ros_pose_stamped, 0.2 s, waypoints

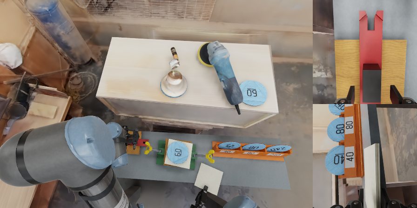R 142 -177 669, 89 -43 -11, -10 5 -99, 28. L 385 310 755, 0 0 -100, -100 0 0, 55. Camera 252 84 1770, 35 5 -94, 6 -100 -3
right_pose: {position: {x: 0.1417, y: -0.1771, z: 0.6689}, orientation: {x: -0.394, y: 0.632, z: -0.565, w: 0.356}}
right_gripper: {position: 0.0279}
left_pose: {position: {x: 0.3855, y: 0.3099, z: 0.7554}, orientation: {x: 0.707, y: -0.707, z: 0.002, w: 0.000}}
left_gripper: {position: 0.0547}

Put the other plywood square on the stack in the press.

right_pose: {position: {x: 0.1436, y: -0.1780, z: 0.6700}, orientation: {x: -0.394, y: 0.630, z: -0.567, w: 0.355}}
right_gripper: {position: 0.0000}
left_pose: {position: {x: 0.3857, y: 0.3100, z: 0.7554}, orientation: {x: 0.707, y: -0.707, z: 0.001, w: 0.000}}
left_gripper: {position: 0.0551}
